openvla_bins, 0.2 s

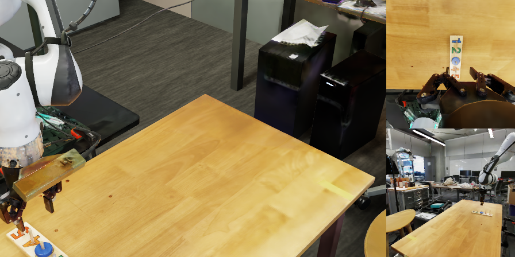R -325 184 1080, 0 81 59, -66 44 -61, 63. Camera 898, 0 -81 -58

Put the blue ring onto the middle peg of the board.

done
